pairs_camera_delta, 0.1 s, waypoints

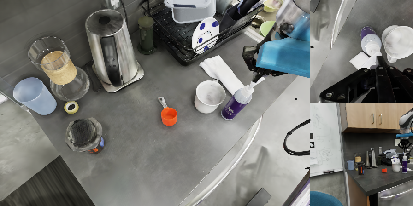R 255 -65 498, 0 44 90, -95 -27 13, 0. Camera 643, 0 -45 -89

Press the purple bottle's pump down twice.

position x=+2 y=-6 z=-21 rotation rx=-0.4 ry=+0.4 rz=+0.0
